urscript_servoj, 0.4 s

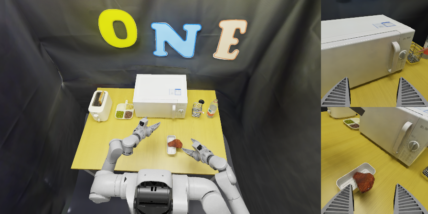R joints -128 -33 37 -163 17 -50 37, 331 -196 189, 61 43 -67, 69 -70 18, 83. L joints 76 21 6 -154 -69 79 45, 483 56 244, 78 -34 -53, -40 -92 0, 97. Camera -111 -39 1319, 55 3 -83, 4 -100 -2
servoj([-2.2392, -0.5814, 0.6544, -2.8520, 0.2887, -0.8727, 0.6520]) # right
rq_move(79) # right
servoj([1.3344, 0.3729, 0.0993, -2.6848, -1.1990, 1.3815, 0.7875]) # left
rq_move(49) # left

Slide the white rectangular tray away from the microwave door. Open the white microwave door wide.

servoj([-2.1407, -0.7993, 0.6470, -2.7778, 0.3188, -0.9187, 0.7628]) # right
rq_move(89) # right
servoj([1.1735, 0.2954, 0.3579, -2.5110, -1.2068, 1.3209, 1.0125]) # left
rq_move(73) # left
